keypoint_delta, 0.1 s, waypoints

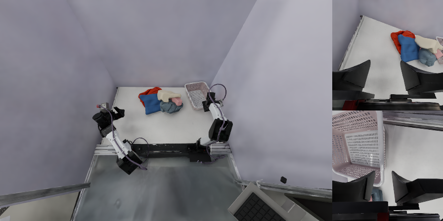R 403 821 549, 40 80 44, 21 39 -90, 48. L -372 728 429, 2 27 96, 94 -33 7, 88. Camera 957, 2 85 52, 100 -3 0

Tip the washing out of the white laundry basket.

R485467465501500502502502493 L499500500500500500500501499
